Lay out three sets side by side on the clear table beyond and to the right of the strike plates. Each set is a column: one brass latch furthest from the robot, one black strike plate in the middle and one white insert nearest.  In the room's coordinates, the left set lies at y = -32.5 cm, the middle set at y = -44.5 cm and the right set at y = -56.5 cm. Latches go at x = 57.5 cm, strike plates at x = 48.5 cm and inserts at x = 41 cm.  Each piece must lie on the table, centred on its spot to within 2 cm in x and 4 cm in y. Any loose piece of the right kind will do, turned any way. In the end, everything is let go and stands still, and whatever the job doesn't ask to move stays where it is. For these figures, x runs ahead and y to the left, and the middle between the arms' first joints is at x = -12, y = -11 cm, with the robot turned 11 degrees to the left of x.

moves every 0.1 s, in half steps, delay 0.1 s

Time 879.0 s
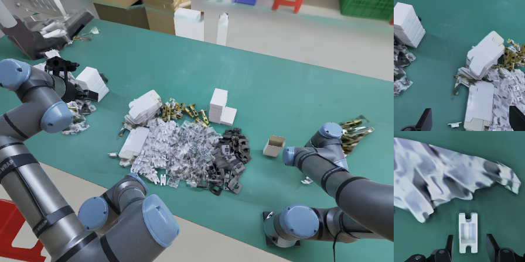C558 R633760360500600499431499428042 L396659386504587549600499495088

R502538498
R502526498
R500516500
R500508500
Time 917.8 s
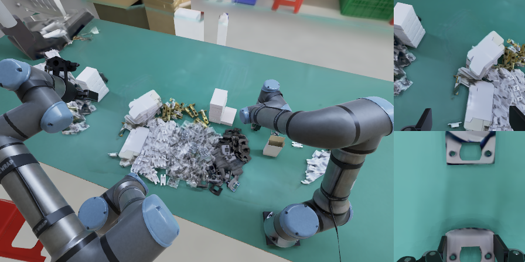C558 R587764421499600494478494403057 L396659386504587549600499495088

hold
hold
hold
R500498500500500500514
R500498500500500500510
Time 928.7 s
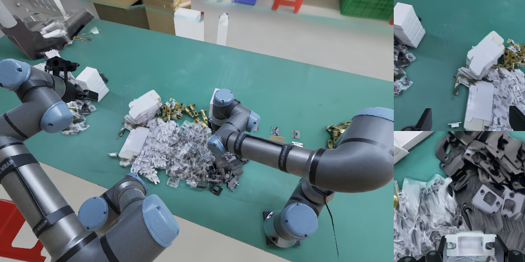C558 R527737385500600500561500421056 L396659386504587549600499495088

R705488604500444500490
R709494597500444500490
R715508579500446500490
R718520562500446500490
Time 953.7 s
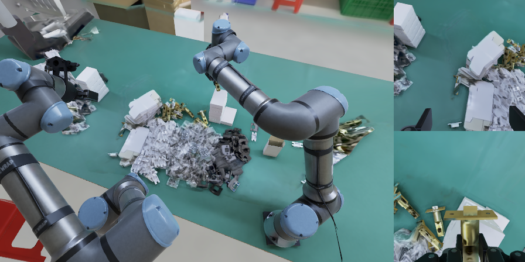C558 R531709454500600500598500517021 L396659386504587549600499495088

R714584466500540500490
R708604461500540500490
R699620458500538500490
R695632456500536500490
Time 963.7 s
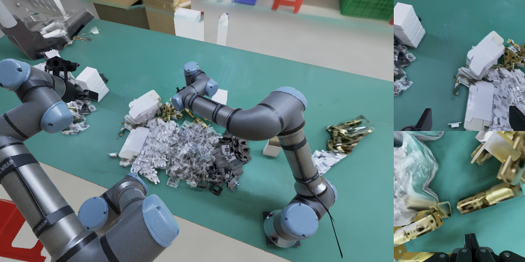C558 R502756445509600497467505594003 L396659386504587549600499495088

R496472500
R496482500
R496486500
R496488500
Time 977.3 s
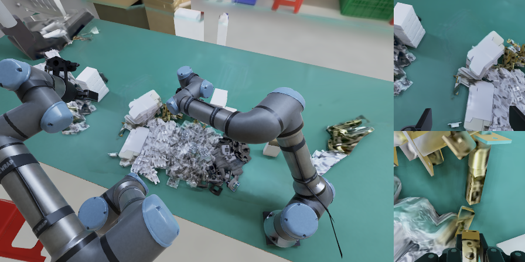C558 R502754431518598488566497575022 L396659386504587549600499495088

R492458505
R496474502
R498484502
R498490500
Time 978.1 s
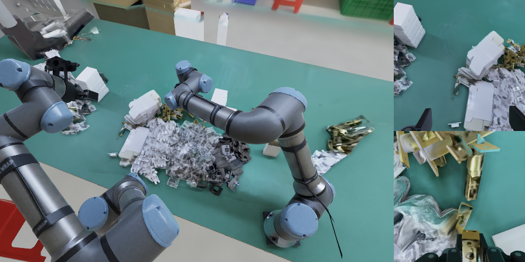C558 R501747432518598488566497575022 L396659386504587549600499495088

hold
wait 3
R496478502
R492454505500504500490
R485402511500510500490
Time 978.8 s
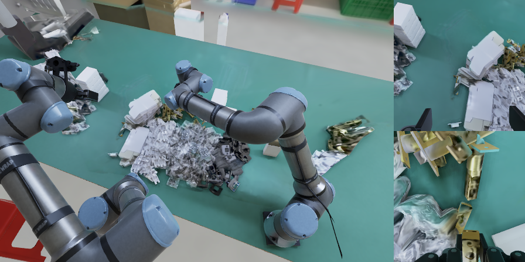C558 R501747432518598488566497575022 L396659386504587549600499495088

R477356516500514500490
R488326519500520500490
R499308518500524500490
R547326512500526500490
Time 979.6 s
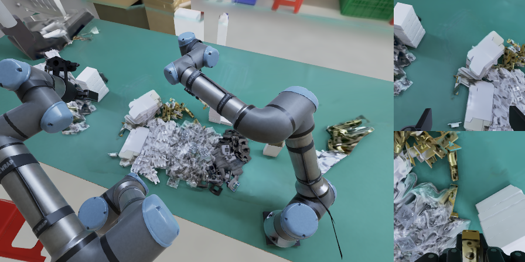C558 R507714435516598486578497563022 L396659386504587549600499495088

R718484486500540500490
R724504488500542500490
R728518487500544500490
R728532491500544500490
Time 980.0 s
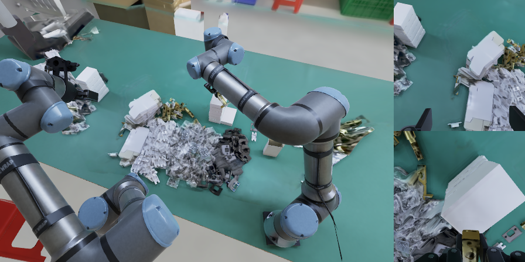C558 R533711434513598483587497550022 L396659386504587549600499495088

R728540495500546500490
R725550502500546500490
R723556506500546500490
R722564510500546500490
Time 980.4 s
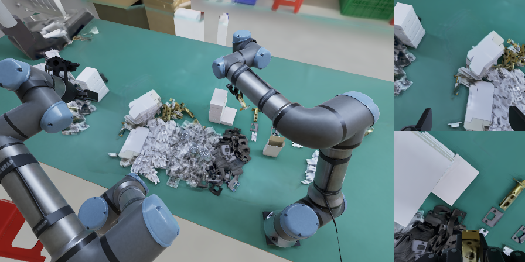C558 R557714433510598481594497535022 L396659386504587549600499495088

R722568512500544500490
R720572514500544500490
R718574516500544500490
R718580516500542500490
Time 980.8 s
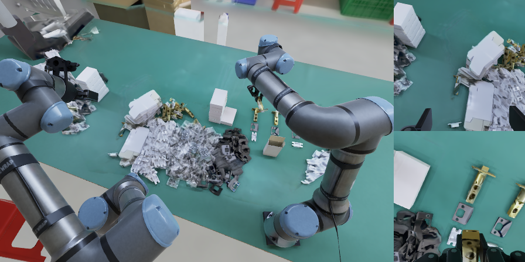C558 R586722435506598480599497514022 L396659386504587549600499495088

R718582518500540500490
R718584518500538500490
R718586518500536500490
R716590516500534500490
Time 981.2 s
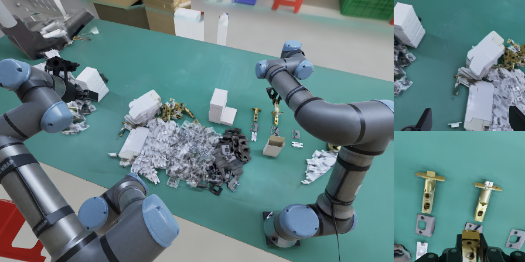C558 R612732437502598479600497497022 L396659386504587549600499495088

R714592519500532500490
R696604512500526500490
R677614508500522500490
R630618497500516500490
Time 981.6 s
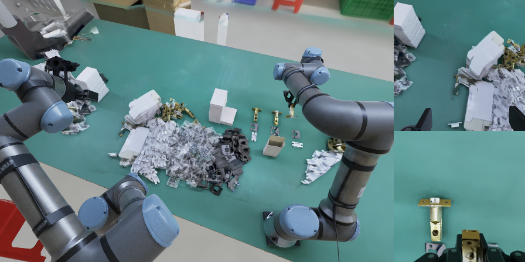C558 R638743439500598479599497484022 L396659386504587549600499495088

R588618491500510500490
R551598488
R527578486
R513552491
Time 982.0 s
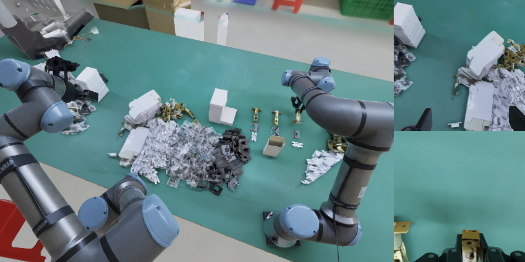C558 R650755439498598480598497479022 L396659386504587549600499495088

R505532494
R504520496
R502512498
R502508498
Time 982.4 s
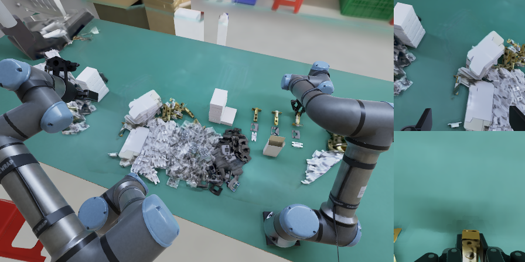C558 R651760438498598480598497478022 L396659386504587549600499495088

R502506498
R502504498
hold
hold
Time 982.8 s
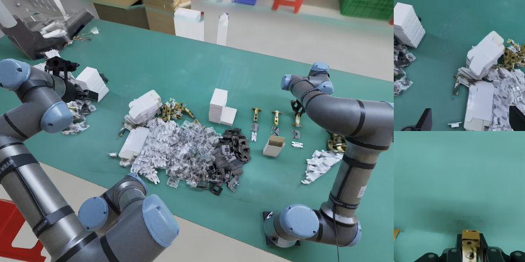C558 R651761438498598480598497478022 L396659386504587549600499495088

hold
hold
R500498500500500500521
R500498502500500500521
R500498502500500500521
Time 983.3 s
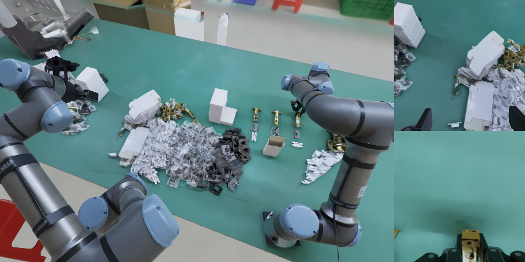C558 R651761438498598479598497478022 L396659386504587549600499495088

R500498502500500500521
R500498502500500500516
hold
hold
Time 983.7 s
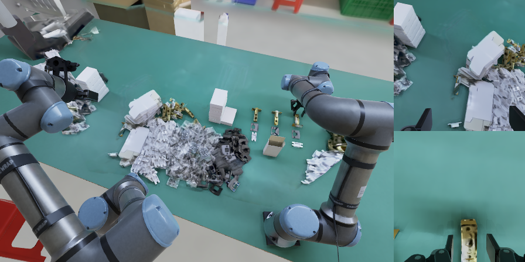C558 R651761438498598479598497478042 L396659386504587549600499495088

hold
R500482504
R501464508
R501426514500500500540
R500392522500500500540
R500366528500500500540
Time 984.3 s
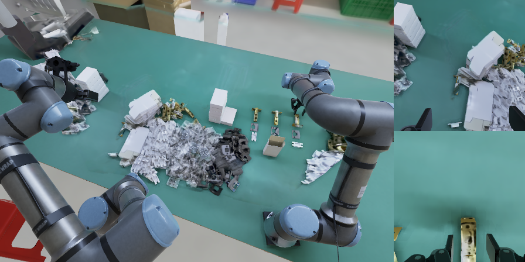C558 R651757439498598479598497478042 L396659386504587549600499495088

R500352530500500500540
R500368526500500500533
R500388522502500500518
R499424514502500500505
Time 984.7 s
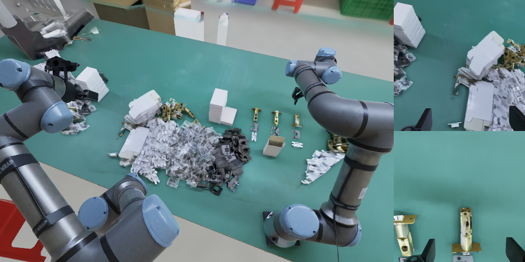C558 R652742442498598479598497478082 L396659386504587549600499495088

R499452510502500500506
R498472506
R498484502
R498490502
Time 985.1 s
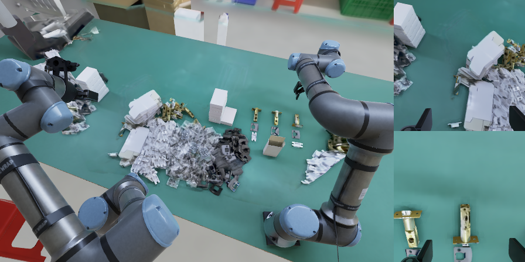C558 R652735443498598479598497478088 L396659386504587549600499495088

R500492500
R500494500
R500496500
hold
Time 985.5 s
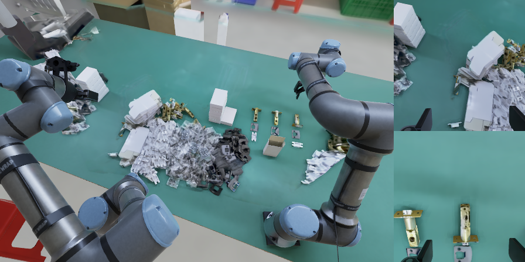C558 R652734444498598479598497478088 L396659386504587549600499495088

hold
hold
hold
hold
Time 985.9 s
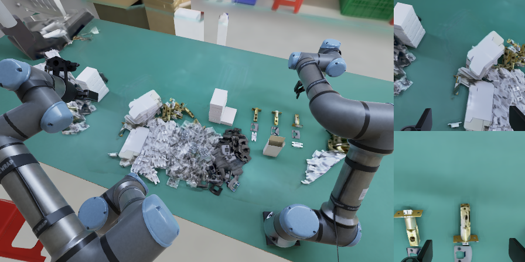C558 R652734444498598479598497478088 L396659386504587549600499495088

hold
hold
hold
hold
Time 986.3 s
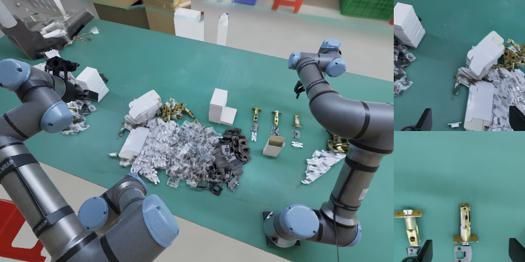C558 R652734444498598479598497478088 L396659386504587549600499495088

hold
hold
hold
hold
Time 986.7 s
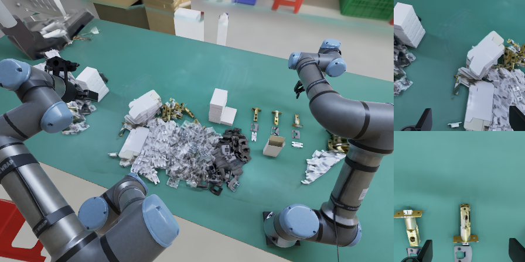C558 R652734444498598480598497478088 L396659386504587549600499495088

done
